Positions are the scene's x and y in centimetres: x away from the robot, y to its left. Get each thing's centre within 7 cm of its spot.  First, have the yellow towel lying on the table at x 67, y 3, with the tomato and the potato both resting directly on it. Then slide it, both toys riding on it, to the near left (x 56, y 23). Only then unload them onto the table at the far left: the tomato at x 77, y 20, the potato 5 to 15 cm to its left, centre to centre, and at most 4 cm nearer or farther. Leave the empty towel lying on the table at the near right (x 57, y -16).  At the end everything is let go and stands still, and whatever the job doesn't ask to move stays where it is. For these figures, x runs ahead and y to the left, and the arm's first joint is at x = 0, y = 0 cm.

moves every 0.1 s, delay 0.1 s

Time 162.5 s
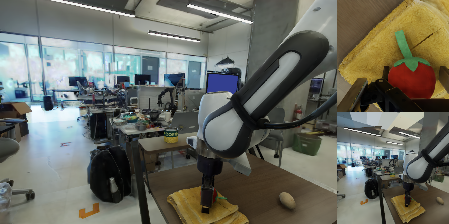C511 R532595364499600500471500404072e594455297

R501503499
R507503503
R512503507
R522503513
R531503519
R541503524
R547502526
R549502525
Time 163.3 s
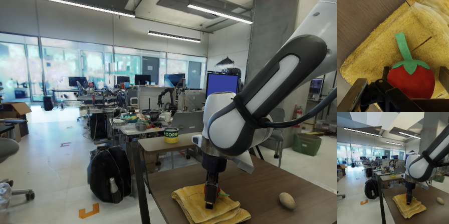C511 R538595371499600501468500405072e597456300

R549502522499497499500
R544502517499497499500
R539502513499497499500
R532501507499497499500
R526501503499497499500
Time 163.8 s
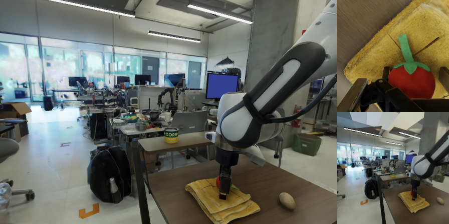C511 R551596381499600501468500405072e602456304

R520497499499497499500
R515493496499497499500
R513483494
R512474493
R512458493
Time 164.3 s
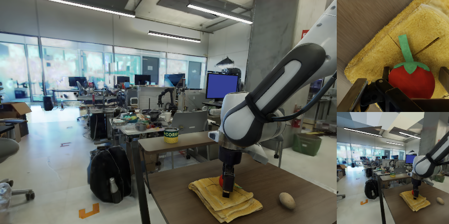C511 R553595382499600501468501405072e604454305

R513444492498498499500
R514443490498498498500
R515447488497498498500
R516461486497498498500
R517475485497498497500
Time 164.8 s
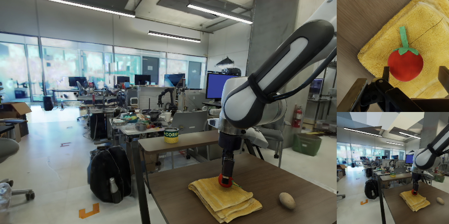C511 R552581384498600502468501405072e605448303

R516484485497498497500
R516488486497497497500
R515488487498498498500
R514487488498498498500
R512487490498498498500
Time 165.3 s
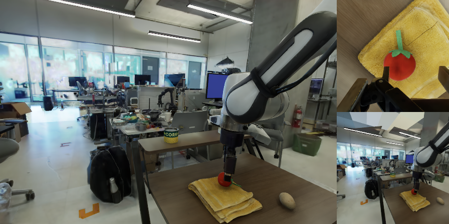C511 R554580383499600501469501405072e607445302

R509489492
R505493495
R502498497
hold
R498504501
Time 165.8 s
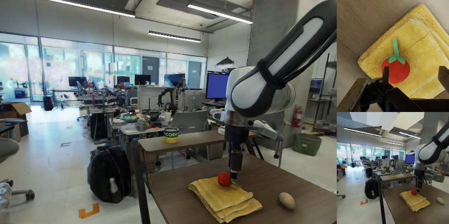C511 R557577380501600499470500405072e608441301

R497503502
R497503503
R497502503
R498502504
R498502504
R498502504
R498502504
R497502503
R497502503
R497502503
R498502502
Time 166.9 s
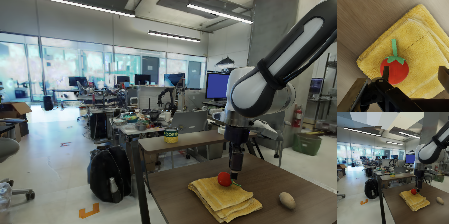C511 R556577380500600499470499404072e608441301

R499502502
hold
hold
hold
hold
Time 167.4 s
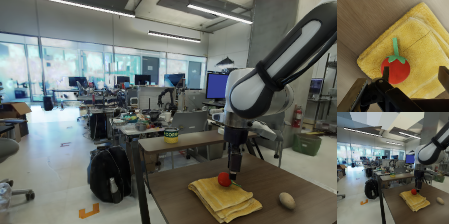C511 R556578381500600499470500405072e608442301

hold
R507499499500506500500
R513499497500513500500
R525499494500525500500
R535498490500535500500
R544496486500543500500
R548492482500548500500
R550489479500551500500
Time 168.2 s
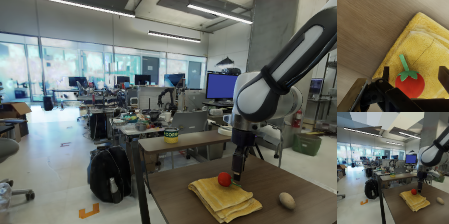C511 R566580382500600500436500423072e609440301

R549487477500552500500
R549486475500552501500
R549486475500552501500
R549486475500552501500
R549487475500552501500
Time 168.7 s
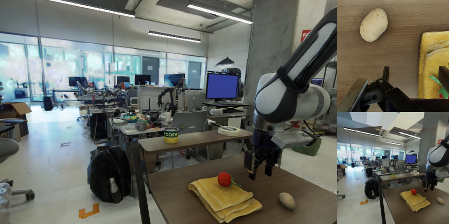C511 R584580379501600500403501475072e611435298

R546487476500550501500
R543487477499547501500
R533488479499538501500
R524488482500530501500
R513489484500519501500
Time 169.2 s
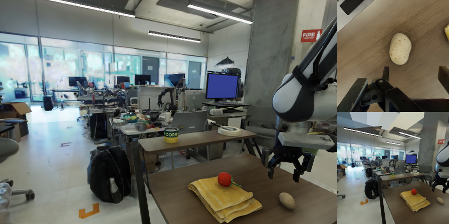C511 R599579376501600500404501527072e613431295

R506489486500512501500
R501490487500507501500
R500490488500505501500
R501490489500504501500
R501490489500504501500
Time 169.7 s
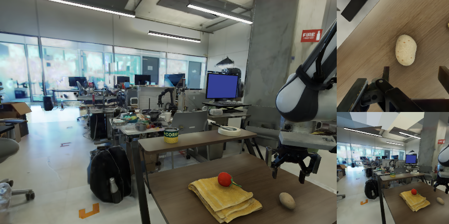C511 R600578375502600500406502534072e613430294

R501491491500503501500
R500493493
R500496496
hold
hold
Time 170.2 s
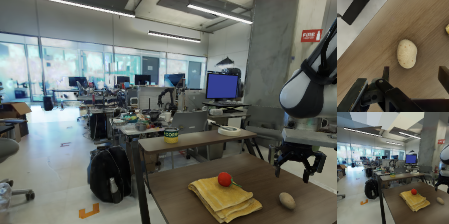C511 R601575372501600500407501536072e613427292

R500502502
R500502502
R500502502
R500502502
R500502502
R500502502
R500502502
R500502502
R500502502
R500502502
R500502502
R500502502
R500502502
R499501502
R499501502
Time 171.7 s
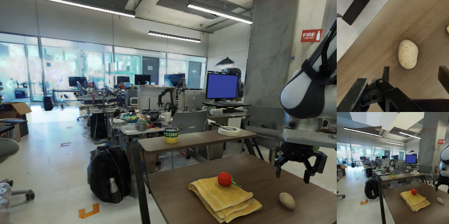C511 R601576372501600500407501536072e613427292

hold
hold
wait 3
R500513500
R500526501
R500546502
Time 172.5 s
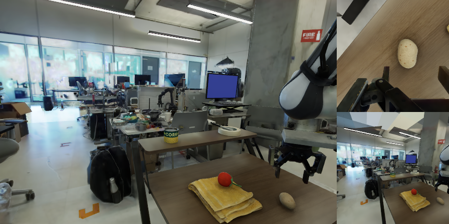C511 R601578372501600500407501536072e612430294

R500561503
R500558504
R500548505
R498529506
R497513506
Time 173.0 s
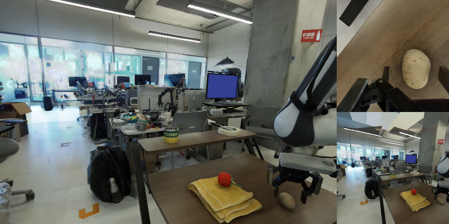C511 R602596372502600499407502537072e610440301

R496502505501499502460
R496498503501499502460
R497498501500499502460
R497498500500499502460
R498498499500499502460
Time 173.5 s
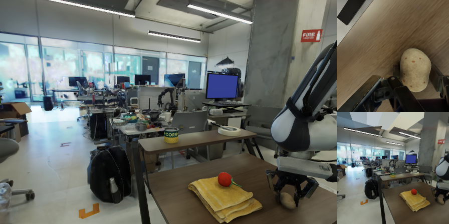C511 R601597373502600500407501537037e609442302

R499498499500500501463
R500498499500500501471
R500498499500500500471
R500498499500500500471
R500498499
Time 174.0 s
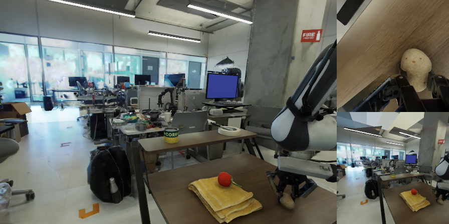C511 R601597374500600500407500536029e610442303

R500498499
R500498499
R500498498
R500499498
R500499498
R501499497
R501499497
R501499497
R501500498
R500500498
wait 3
R500488500
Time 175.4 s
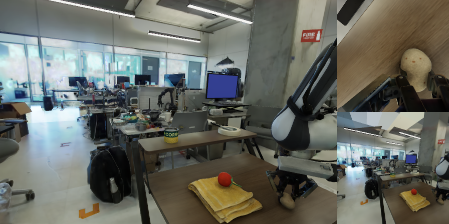C511 R601597373500600500407500536029e610441302

R501476501
R501452501
R502433499
R497427498499496500490
R491428496498492500490
